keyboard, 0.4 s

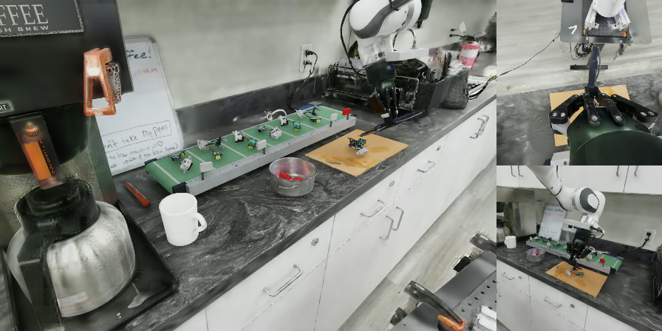R 412 303 789, 26 88 -40, -84 0 -54, 20. Camera 425, 0 49 87, 100 1 0

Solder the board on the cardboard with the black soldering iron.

> d2 f5 s7 k1 x20
